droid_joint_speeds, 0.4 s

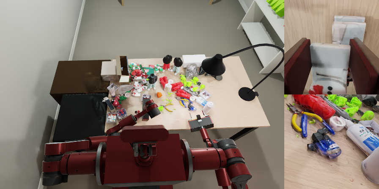R joints 72 -68 -83 -117 14 30 -10, 398 -432 98, 94 -1 -35, 10 -94 32, 92. L joints -110 -125 150 -69 13 109 32, 434 -24 53, 20 11 -97, -98 7 -19, 31. Camera -126 21 1292, 51 -3 -86, -4 -100 1

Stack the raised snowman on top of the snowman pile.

[0.00, 0.00, 0.00, 0.00, 0.00, 0.00, 0.00, 0.00, 0.14, -0.07, -0.03, 0.06, 0.18, -0.07, 0.04, 0.52]
